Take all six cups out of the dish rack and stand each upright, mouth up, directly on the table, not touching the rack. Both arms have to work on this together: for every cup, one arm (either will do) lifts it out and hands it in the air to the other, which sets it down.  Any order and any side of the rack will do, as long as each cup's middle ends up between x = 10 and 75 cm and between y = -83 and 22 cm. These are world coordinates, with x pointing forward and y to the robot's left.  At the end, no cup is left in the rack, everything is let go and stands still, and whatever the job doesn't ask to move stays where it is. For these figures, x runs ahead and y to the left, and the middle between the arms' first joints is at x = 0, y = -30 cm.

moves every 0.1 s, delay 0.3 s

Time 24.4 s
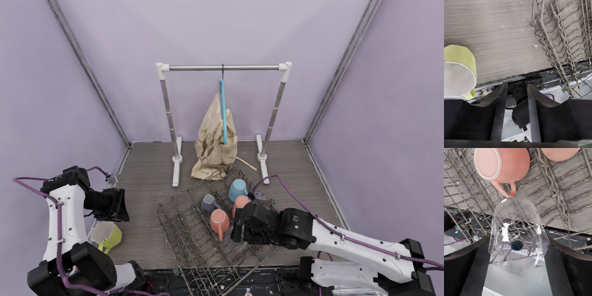C547 R516670303461584538591541505071 L414668316536590525593463499031

R470466517502495530490 L552471513501496474500
R471466517503495529490 L549472513501497475500
R471464518504494530490 L550471514501497474500
R470461518505494531490 L550470515501497474500
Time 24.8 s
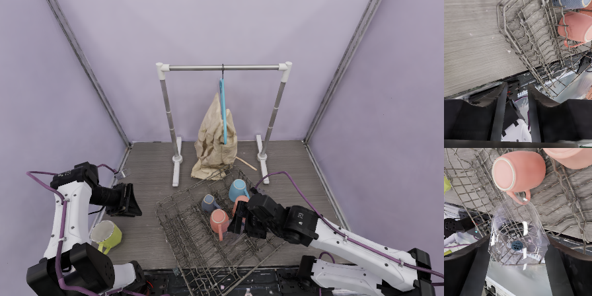C547 R513669309447577537583556501071 L426664320551582526585447501031

R472461518505494530490 L547471515501497475500
R472459519506494531490 L548471516501498474500
R471457520505494532490 L548470516501497474500
R472458519505495530490 L545472515501498475500
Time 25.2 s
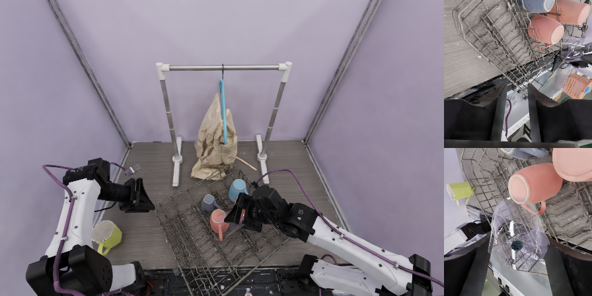C547 R510667315436567537572570498071 L439659323565572525574432502031

R472458520505495530490 L546472514500499474500
R473457520505495531490 L547470513501499473500
R475457520505495531490 L544470512501500474500
R477456520506495531490 L543468511502501474500
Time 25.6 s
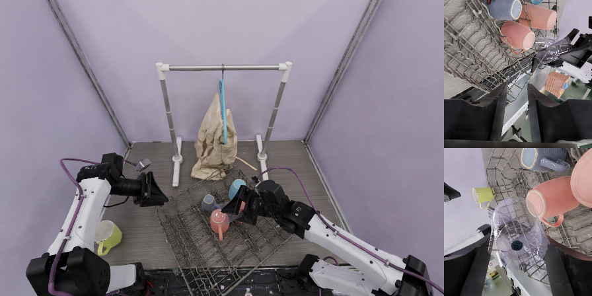C547 R505664321425555538558581497071 L451654328576560526561421505031

R478454517507495530490 L538467512503501475500
R480453514507495529490 L535469510503501476500
R483454510508495525490 L527471507503502480500
R485456507508495524490 L522471505504503481500
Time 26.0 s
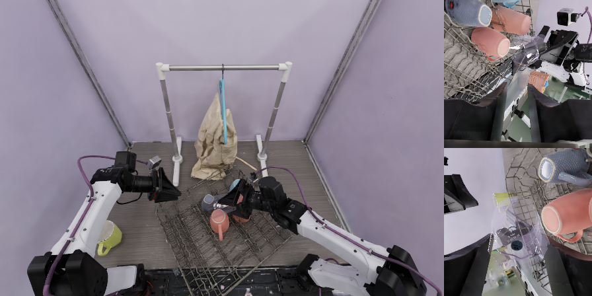C547 R501663329417541538542591493071 L464650332585545526545411507031

R488458505508495523490 L518473504505504482500
R489462504508495522490 L516477501505504483500
R491464502507495520490 L514478499505505484500
R492463501508495519490 L512477498506505486500
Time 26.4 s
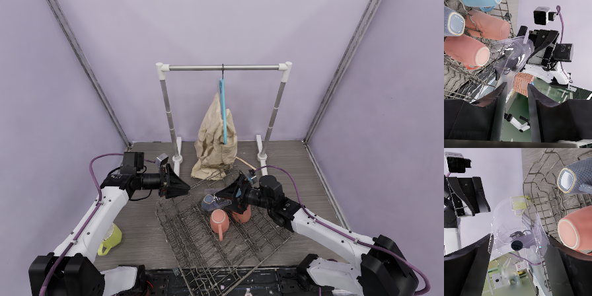C547 R498659333412528539528596493071 L471647335591532527531405508031

R493463499508495518490 L509477496506505488500
R494464499508495517490 L509479495506506488500
R494466499508495517490 L509480494506507488500
R495467499508495516490 L508482493506507489500
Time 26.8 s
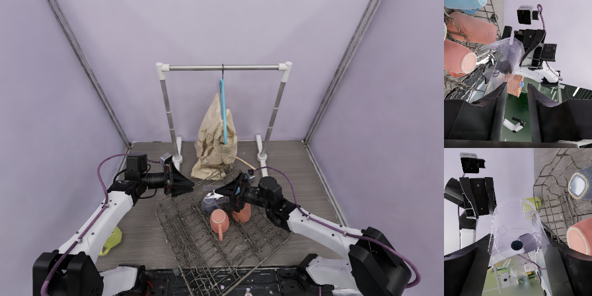C547 R497658335410519540518598492071 L475645337594523527521403509031

R496469497508495514490 L505484493506507492500
R497469495508495512490 L502487494505506494500
R497469494508495510490 L501490493505505496500
R498471493508495509490 L501494493504505497500
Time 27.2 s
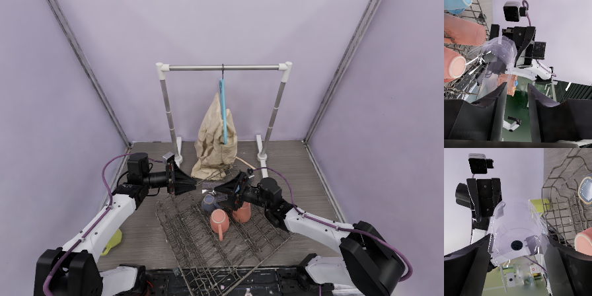C547 R496657336409513541510599491071 L477643338596514526513401507031

R498473493508495508490 L500496493503504498500
R498475494507496507490 L500497494502504499500
R499480496506497505490 L500498495502503499500
R499484498505498504490 L500499497
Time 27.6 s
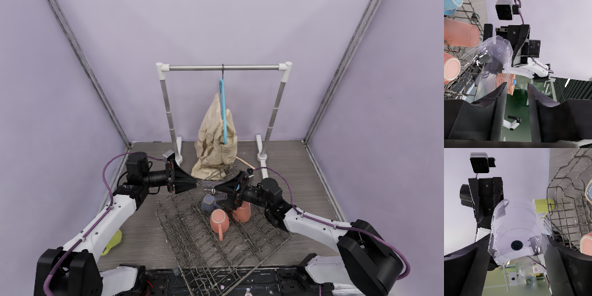C547 R495654336408508539506600493071 L477641337596511524511401504031

R500488499504499503490
R500490501503500502490
R500493501
R500495502
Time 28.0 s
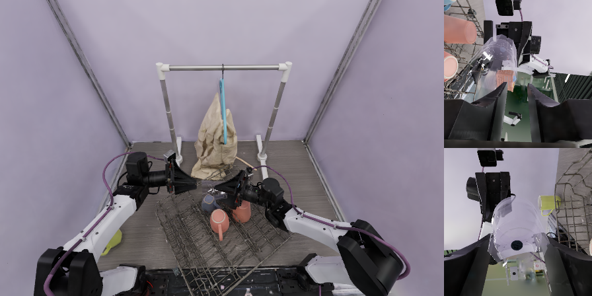C547 R495651334407503536502600497071 L477640336597510521510400503031

R500496502
R500496502
R500497502
R500498501
hold
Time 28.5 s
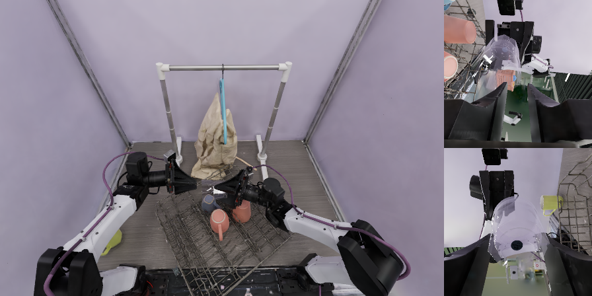C547 R495650334407502536501600498071 L477640336597510521510400503031

hold
R500502501
R500502501
R500502501
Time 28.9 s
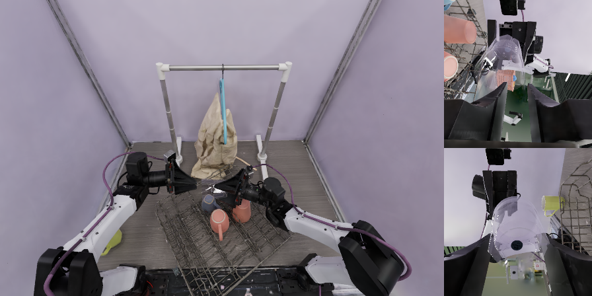C547 R495649334407501536501600499071 L477640336597510521510400502031

R500503500
R500503500
R500503500
hold
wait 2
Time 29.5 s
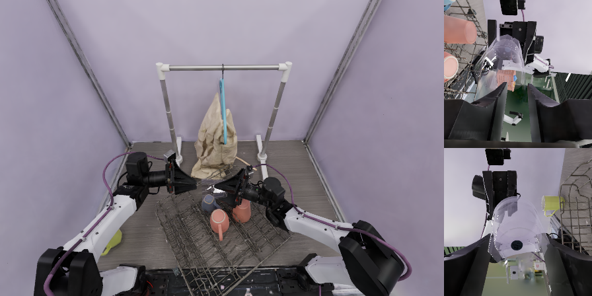C547 R495649335407501536501600498071 L477640336597510521510400502031

L507500501499498501500
L513499501499497501500
L523498501499496501500
L529497502499495501500
L526495505500494501500
L522494507500494501500
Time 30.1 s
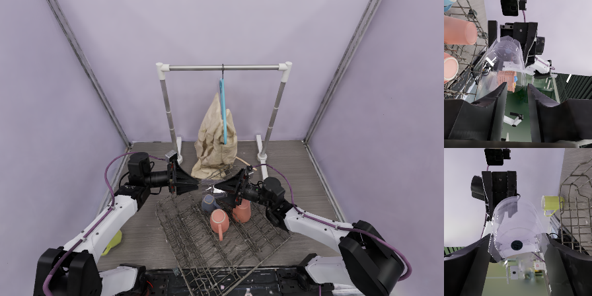C547 R495649335407501536501600498071 L481641335597512521511401503031

L512494509500494500500
L507493508500495499500
L503492508501496498468
L502491506501497498468
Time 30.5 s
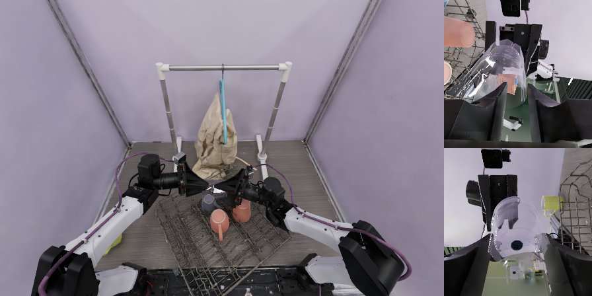C547 R495649335407501536501600498071 L488642335596514523513401504031

L502492505501498498480
R500497500 L502495504500499499494
R500497500 L502495503500499499494
R500497500 L502495503500499499494
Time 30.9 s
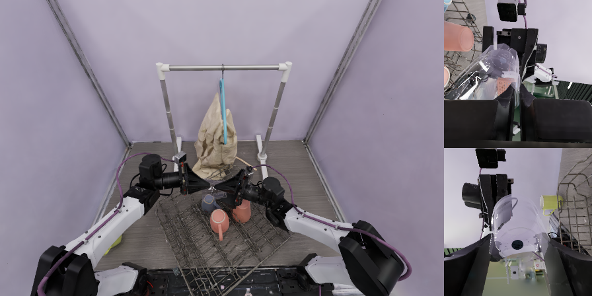C547 R495650335407503536502600496070 L489641336596514526513401504007

R500497500502500500519 L502495503
R500498500502500500519 L502496502
R505498499501500500518 L497496501
R509501500 L491496500502501500494
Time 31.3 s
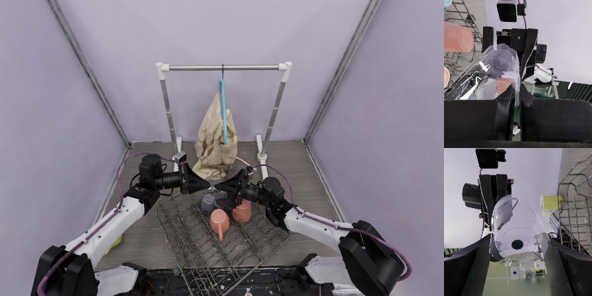C547 R495650335407503537502600497070 L489641336596513526513401504007

R519504500500500496500 L477499499502502506494
R526507499500499492500 L464501498502502511494
R525512497500497486500 L454507495501503517494
R520518493499495480500 L451515489500505520494
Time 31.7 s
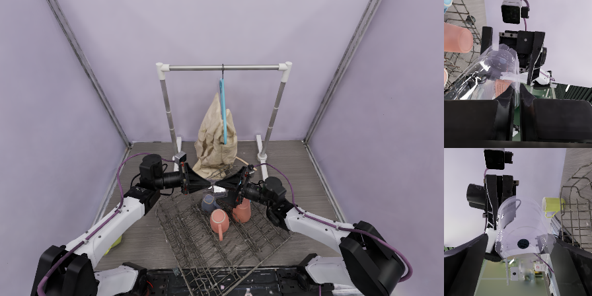C547 R497647336408500538500600500088 L488640337595514528513401506007

R510522492497494479500 L461519482498508518494
R507524492496494477500 L462526479495509517494
R507527492496495476500 L461528477494509517494
R508528492495496477500 L462523478495508515494
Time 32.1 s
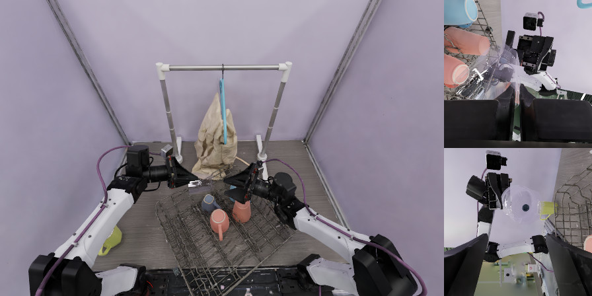C547 R504645337408504540507600505088 L476639341590527534528404503006

R510528492496496477500 L459520480497507515494
R511528492496496476500 L458519479497507516494
R512526493497497477500 L461518481497507515494
R513525493497497476500 L460517482496507515494
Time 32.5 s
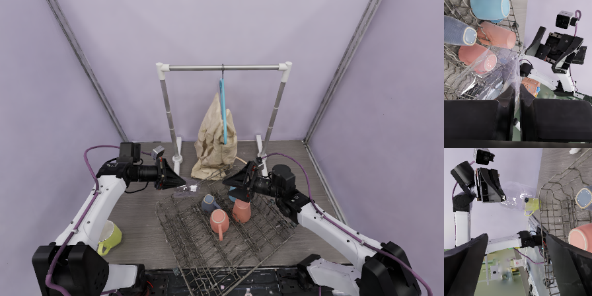C547 R505648337409521537526596509088 L463647340584546530546411506006

R513528493497498475500 L460517481496507516494
R513529493496498476500 L462514482496506514494
R512530492496497475500 L460515482496505515494
R512533491495497474500 L460515482496505515494
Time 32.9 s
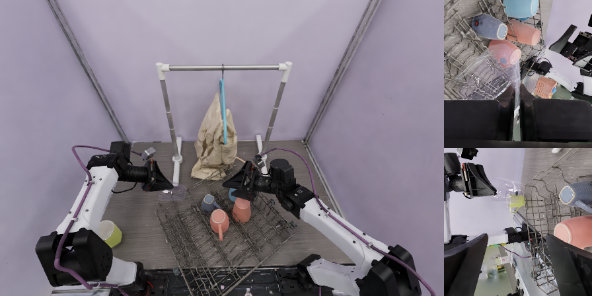C547 R507649337413534537541590514088 L450652339575560527561421507006

R511531490495497475500 L463513484496505514494
R512530489495497475500 L461513485496505514494
R514529489496497474500 L460514485496505515494
R514528489495497476500 L462513485496505514494
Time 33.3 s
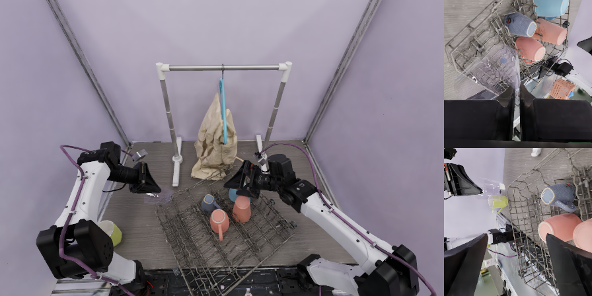C547 R509651338420546539555582516088 L439657338565571526573432507006

R514528489496497475500 L461513485495505514494
R515528488496497474500 L460513486495505515494
R515526488496497475500 L463512486495505513494
R516525489496497475500 L461514486495504514494
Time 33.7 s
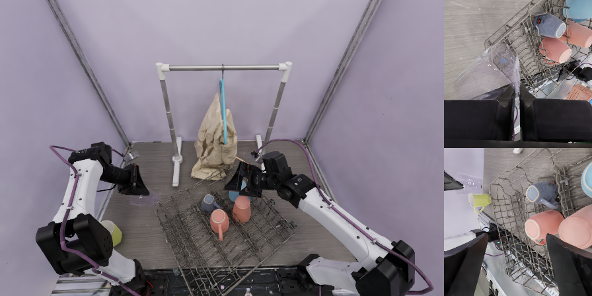C547 R511654338429558539568570519088 L426662338552582525583445508006

R518525489496497474500 L459514486496505515494
R517525489496497475500 L461513488496504514494
R518524488496497474500 L459515490497505515494
R520524488496498473500 L457516491496505516494
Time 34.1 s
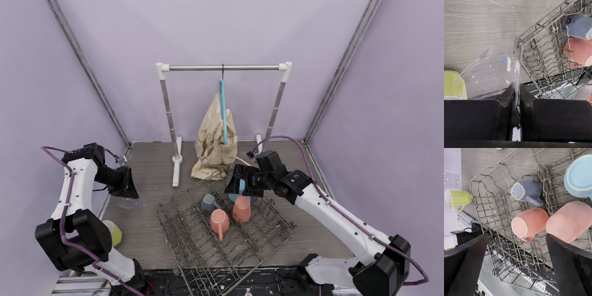C547 R513657338441570541580555523088 L413667336536591522592461509007

R520522488496498474500 L460516491496505515494
R520523488497498474500 L461523490496504516494
R521525488497498472500 L463530489496504517494
R521524489497498474500 L470531488495504515494
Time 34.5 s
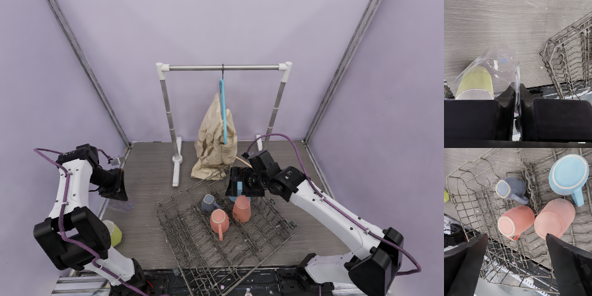C547 R514660338453578542588539525088 L400671336520596521597477508007

R520524490497498474500 L475533488496504515494
R521524490497498475500 L478530491497504514494
R520523490497498476500 L482530491498504513494
R518520490497498478500 L486522491498504512494
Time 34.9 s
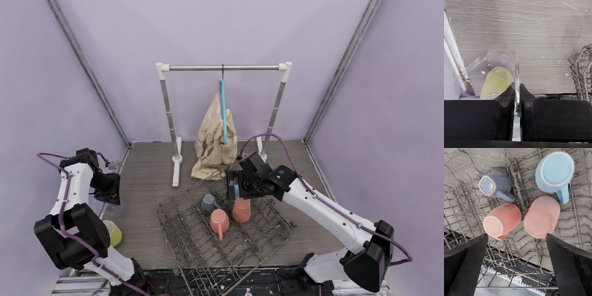C547 R516664337467584544593523528088 L391680336506598518599493508007

R518518491496499480500 L490516493499504509494
R517515491497499482500 L494512493500504507494
R516514491496499484500 L497510493500504505494
R516514490496499485500 L499509491499504503494
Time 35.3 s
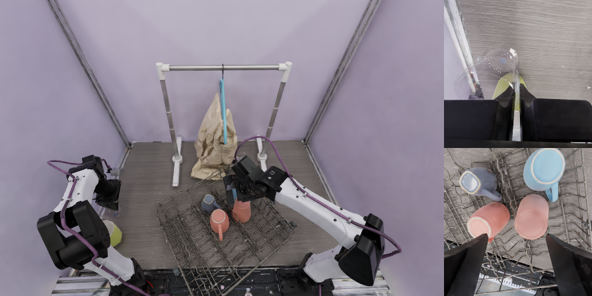C547 R517668337477586545595510529088 L386688334496599515600503508007

R515514490496499486500 L500507490498504503494
R515512489496499487500 L501505490498504502494
R514512489495499488500 L503506489498504501494
R514513489495499488500 L503507488497503500494
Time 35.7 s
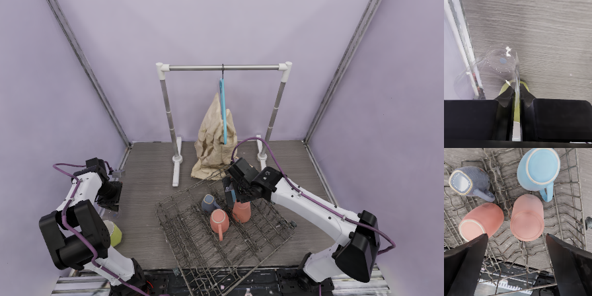C547 R518670338483587546596504529088 L385692335491598517599508508007

R514514489494499489500 L503506488497503500494
R514513488494499489500 L503503488497503500494
R514512488494499490500 L504502488497503500494
R514512488494499490500 L504501487497503499494
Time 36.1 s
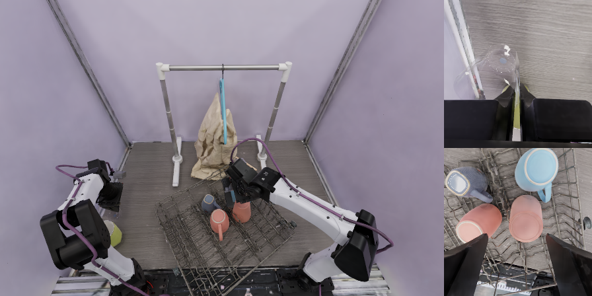C547 R518671338485587547596501529088 L385695336489598517599509508007

R514512488494499490500 L504501487496503499494
R514511488494499490500 L504501487496503499494
R513511488495499490500 L504500488497503499494
R511508490496499492500 L504499489497503499494
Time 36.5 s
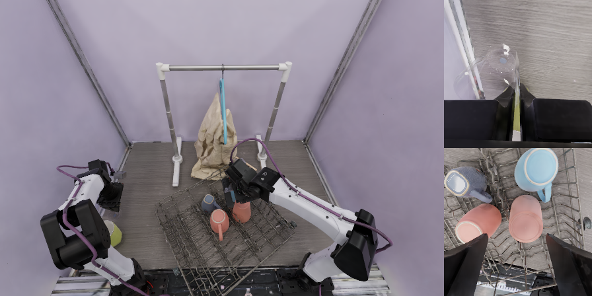C547 R518671338486587547596500529088 L384695336489598518599510508007

R509504493497499495500 L502498492498502499494
R507502496498500497500 L501499495
R504501498 L501501497
hold
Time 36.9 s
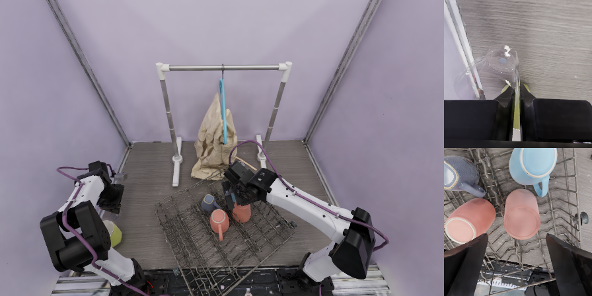C547 R520673336491589544595495530088 L385695334489598517599510505007

hold
hold
hold
hold
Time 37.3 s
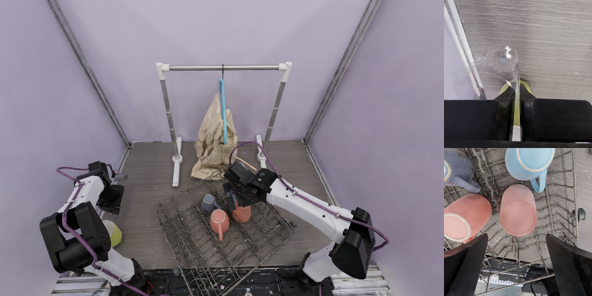C547 R522674335493590543595493530088 L386695333490598515599509504007

R499510503 L500502501
R499520506 L499504501499499501494
R500534509 L499507501
R500544512501500502500 L499509502
R499536513502500503500 L498509502499499502494
R497529514502500504500 L498508503
R493522515503500505500 L497508505
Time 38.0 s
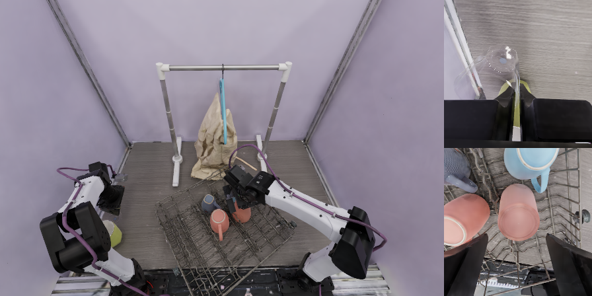C547 R523681335495591542595491531088 L386696332490598514600509504007

R493516513503500505500 L498508505
R495514509501500504500 L498507505
R496509506501500503500 L499506505
R497506505501500503500 L499506505
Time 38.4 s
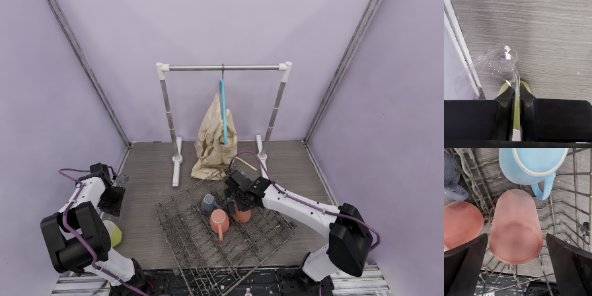C547 R523689337494590543595492530088 L386697331489598514599510504007

R498506503500500502460 L499506505500499501526
R499506502499500502460 L499506504500499501526
R499506502499500502460 L499506503500499500523
R499506502499500502460 L500506502
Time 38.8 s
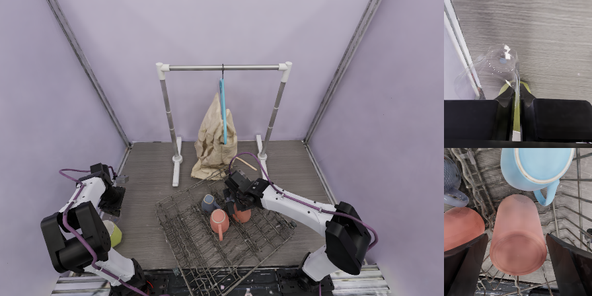C547 R522690339493589545595492530078 L386697332489598514599511504008

R498499501499500502460 L501498500
R498491500499500502460 L501490500
R497472499 L501472500
R496452498 L501456500
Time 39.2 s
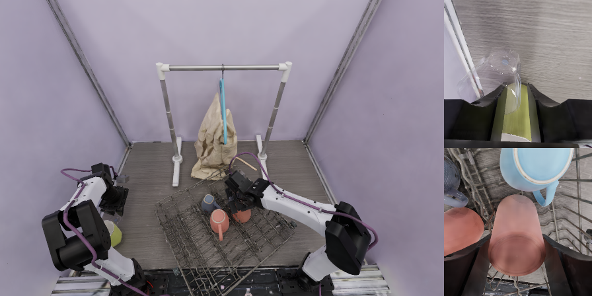C547 R522690339493589545595492531069 L385699333488598514599511504031

R495432497499500505490 L502446502501500496500
R495422496499501508490 L506445499501500491500
R497428490496502514490 L519453493500500484500
R495433486495502521490 L531461490499500477500
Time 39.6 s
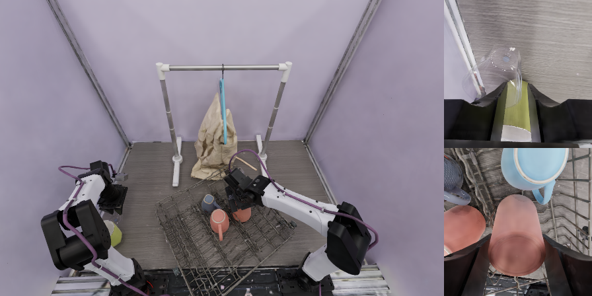C547 R521682340492589545595493531069 L385692334488598514599511504031

R494445485494503525490 L543469489498501473500
R493454485495503526490 L551473490498501471500
R492463486496502523490 L547478492498500475500
R489470489496502523490 L549478493499500475500
